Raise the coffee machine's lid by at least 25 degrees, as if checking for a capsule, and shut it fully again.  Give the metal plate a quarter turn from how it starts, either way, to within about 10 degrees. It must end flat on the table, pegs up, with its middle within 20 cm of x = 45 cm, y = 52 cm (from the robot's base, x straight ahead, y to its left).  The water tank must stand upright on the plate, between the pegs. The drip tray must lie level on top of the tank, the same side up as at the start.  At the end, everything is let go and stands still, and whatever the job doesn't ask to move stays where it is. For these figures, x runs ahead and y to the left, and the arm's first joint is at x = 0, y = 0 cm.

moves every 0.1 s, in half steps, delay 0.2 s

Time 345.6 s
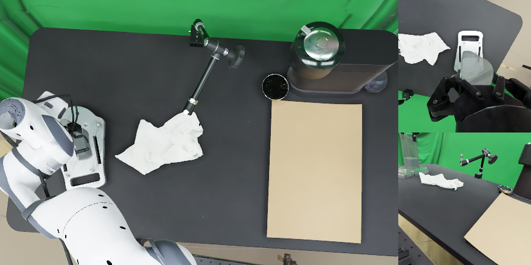C581 R399804296500600500402500478076e472697210

hold
hold
R499498498500500500514
R499498498500500500507
R499498498500500500507
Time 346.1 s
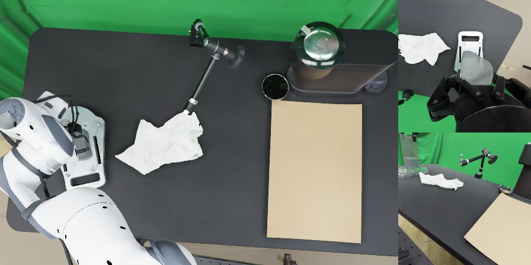C581 R399804296501600500402500478076e472697210

hold
R504508494
R505514493
R504514494
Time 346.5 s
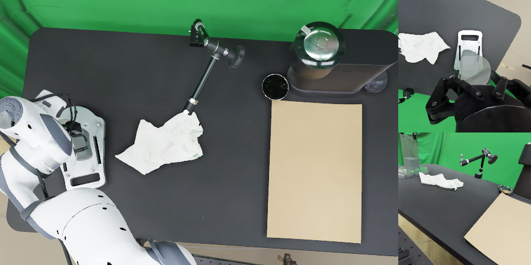C581 R398802296500600500402500478082e472697210

R504514496
R503512496
R502508499
R499504503
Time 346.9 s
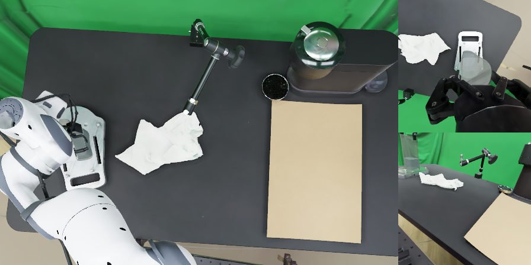C581 R399803296501600500402501478082e472697210

R497502504
R497502504
R497482504
R497464504
R497438504
R497416504
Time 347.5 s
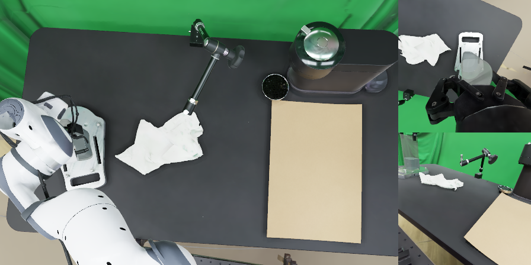C581 R399804295501600499402501478082e472697209

R511390499500502500500
R521372496498504501500
R570390496500516500500
R614414496502526499500
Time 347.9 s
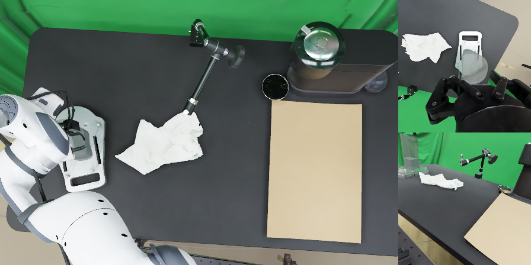C581 R399794297501600501402501479082e473695207

R657454497504534498500
R681486490505538497500
R687504485506540499500
R684510484509540500500
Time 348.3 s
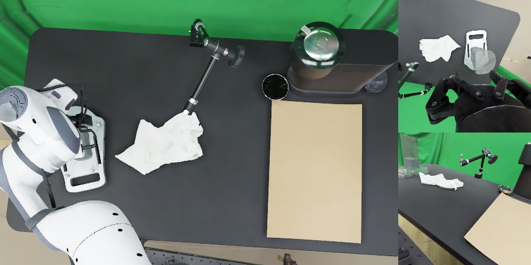C581 R414782300503600504401504490082e479690201

R682508483512540501500
R680506484513540500500
R681504485515540499500
R682504487514540497500
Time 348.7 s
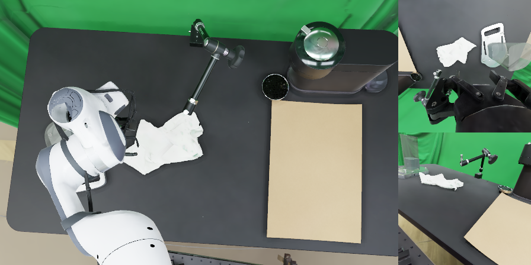C581 R442784301506600507401505511082e487685192

R681506490514540497500
R678506494516540496500
R675510497516540496500
R674514498513538496500
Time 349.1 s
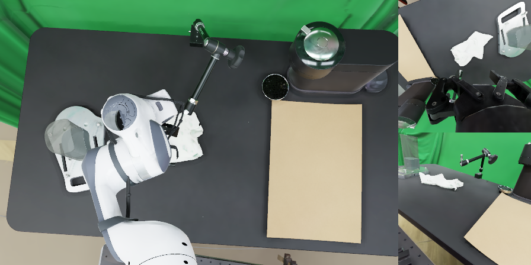C581 R470786302509599511406505532082e493682185

R669524502513536496500
R664534510513536496500
R656550516513534496500
R649564521512534496500
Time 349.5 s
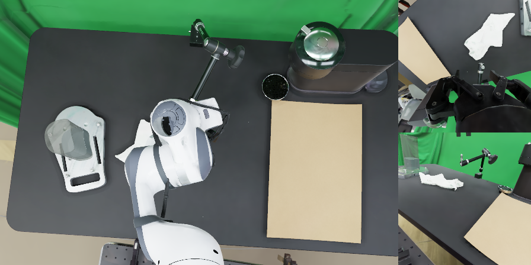C581 R497789303514598514414505551082e498681183

R640582528510530497500
R634596536510528497500
R626606542509528496500
R623612545509526496500
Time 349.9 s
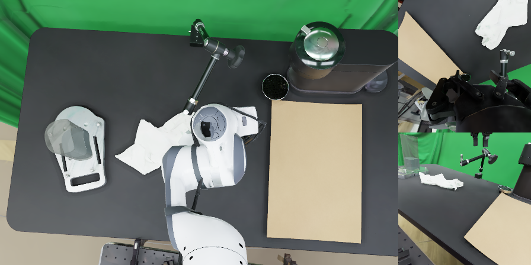C581 R520798304518597517424503565082e501682188

R615612556507524496500
R613610569506522495500
R598604588504518496500
R585602603505514497500
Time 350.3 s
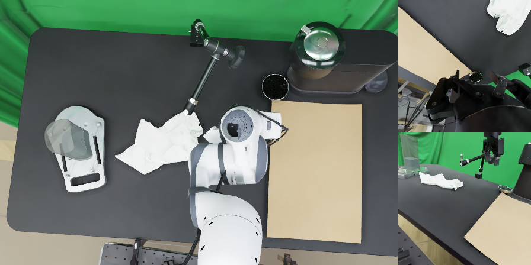C581 R538813308522596518434501575082e503688201

R563594616504510498500
R547588624504508500500
R530572613
R519556600
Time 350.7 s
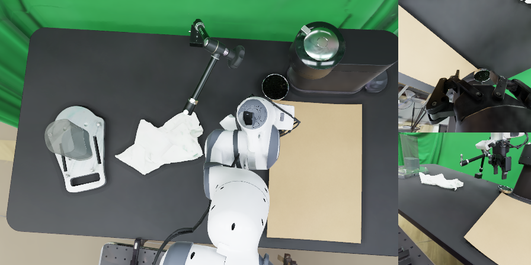C581 R550827318525595517439502579082e506697217

R513536570
R510518546
R508506530
R505500520
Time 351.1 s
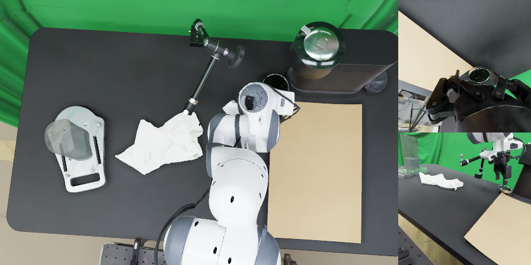C581 R552836329526595518440501580082e507707227

R503498514
R503500510
R502502504
hold
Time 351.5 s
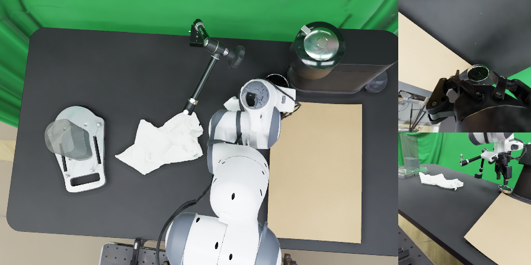C581 R553836332525595519441500581082e508709228

hold
hold
hold
hold
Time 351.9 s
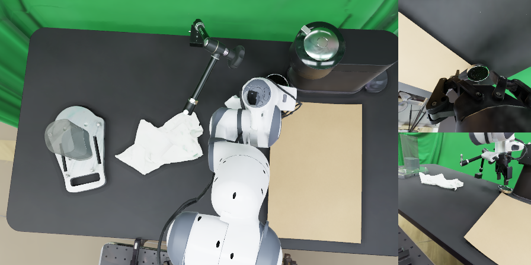C581 R553836332525595518441500580082e509709229

hold
R496516511
R495532525
R493548535
R496558540
R499546534
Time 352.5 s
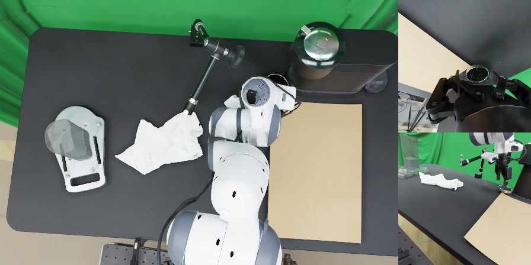C581 R553838333524595518440500580082e509711230

R504544530
R508538525
R508530521
R510528520
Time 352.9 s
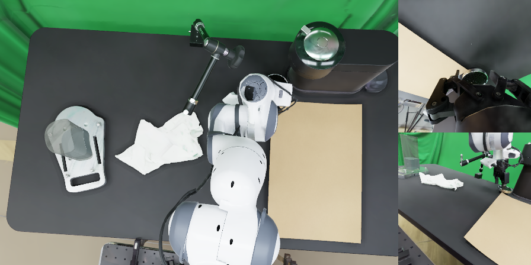C581 R552845337524595517440501580082e509717234

R512524519
R512520519
R511516517
R513512518
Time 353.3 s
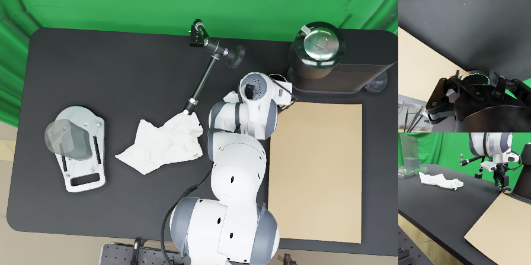C581 R553849338524596517440501580082e509721237

R514508520
R516506519
R513504516
R508504512
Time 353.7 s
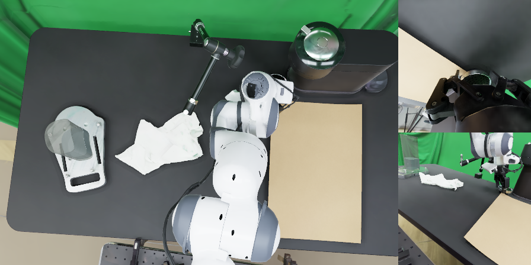C581 R554851340524595517441501580082e510723238

R504502507
R503502505
hold
hold
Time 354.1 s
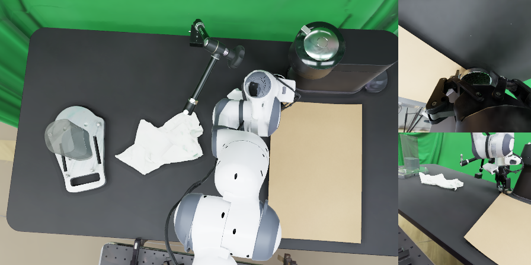C581 R556851341525595518441500580082e511724238

hold
hold
hold
hold
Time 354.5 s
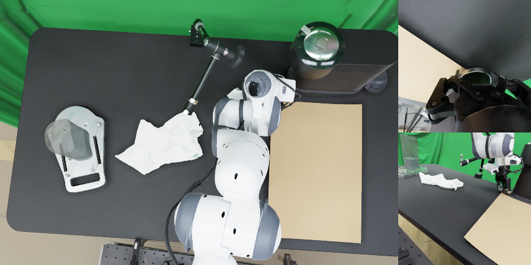C581 R556851342525595518440500580082e511725238

R500500500500500500460
R499500498500500500460
R499500498500500500460
R499500498500500500460
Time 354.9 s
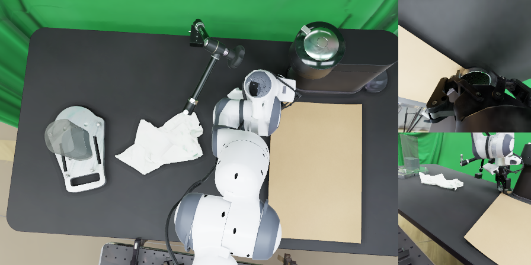C581 R556851342525595518440500580078e511725238

R499500498500500500460
R499500498500500500460
hold
hold
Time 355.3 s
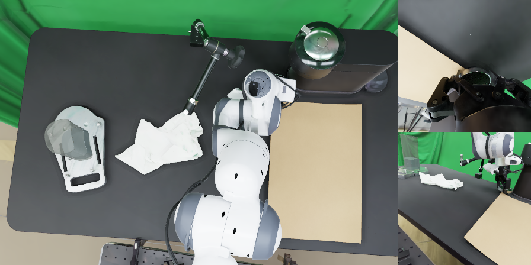C581 R556851342525595518440500580078e511724238

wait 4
R499482494
R497466490
R492438466
R486412440
R476390407
R470376383
R457368369499496498490
R447364363499494498490
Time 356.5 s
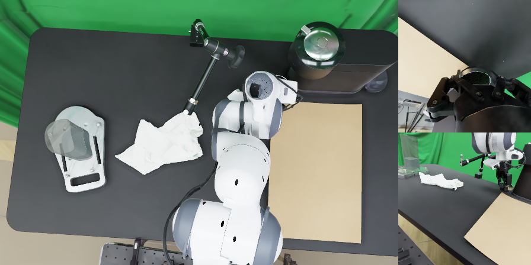C581 R555843338524595519441499581077e510717234

R428362370499488498490
R412362378499484498490
R394364392499480498490
R384364402499476498490
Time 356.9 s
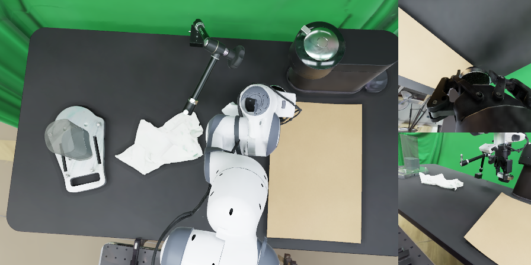C581 R549825324524595519438500579077e506700219

R377368412499474498490
R377370416501472497490
R371382421501470497490
R367390426501468497490
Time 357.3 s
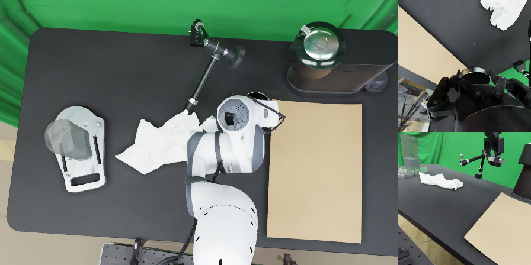C581 R534809315522595521431500572077e502688203

R359406432501464497490
R355418438501462497490
R350436446501460497490
R346450452501460497490
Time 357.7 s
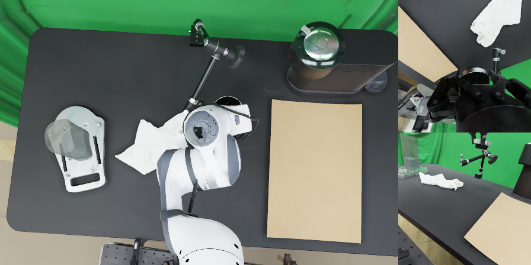C581 R511792307517595524419500558077e500681184

R343466458502458499490
R339476464500458500490
R339482469500456500490
R338484472500456500490
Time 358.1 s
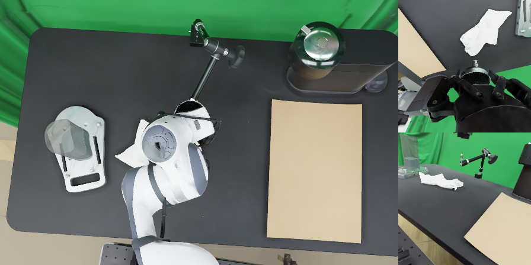C581 R486785302512595528408500540077e498680175

R340482475500456500490
R338480481500456500490
R337478488502456499490
R335480491500456500490
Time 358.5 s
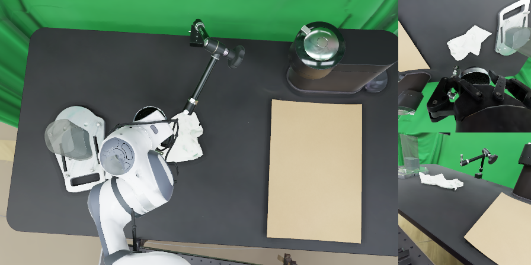C581 R464784298507595529402500520077e496680174

R332484495500458500490
R331488498500458500490
R333494501500460500490
R333498501497462499490
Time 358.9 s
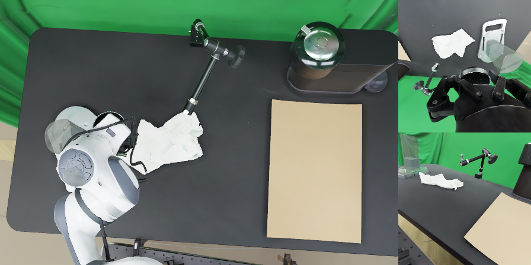C581 R439781294499595531400500497077e493680175

R350510504497472499490
R367522506497480499490
R398526511499490498490
R427526514
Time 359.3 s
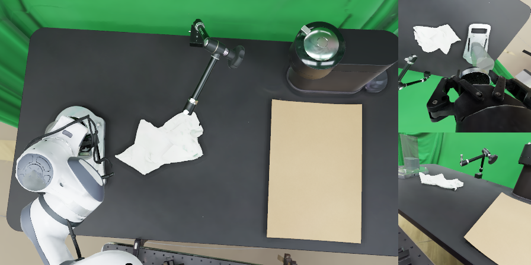C581 R415780291493595530403500477077e487682181

R457516517
R479504520
R491496518504504498490
R495492516505504497490
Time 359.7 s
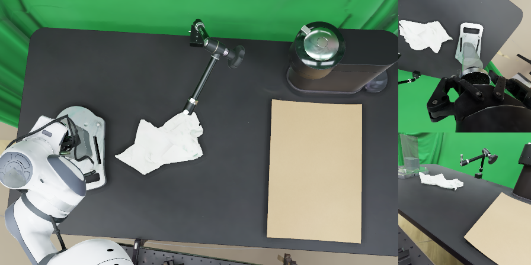C581 R401785290491596527404499471077e482684188

R497492513505504497490
R497492513505504497490
R498494510
R496498506
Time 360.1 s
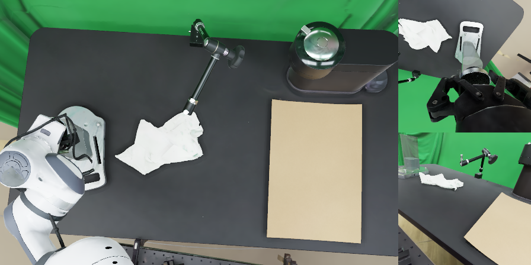C581 R401785291491596528404499471077e481685189

R500500504
hold
hold
hold
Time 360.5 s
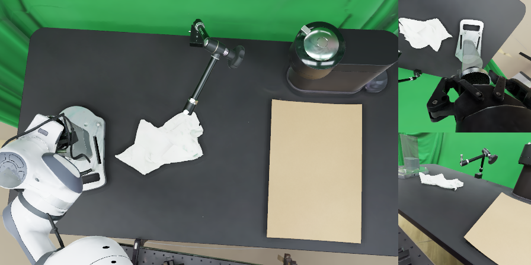C581 R400785292492595530404500473077e481685189

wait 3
R503510496
R504520496
R504522496
R504526496
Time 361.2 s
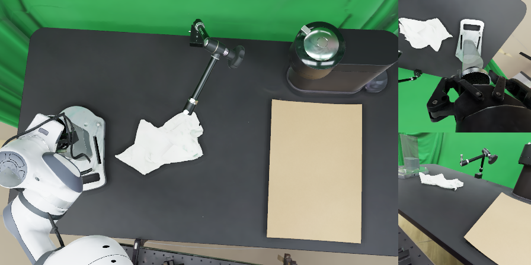C581 R400785292492595530404501473077e480685190

R503524496
R501522497
R501522497
R501524497
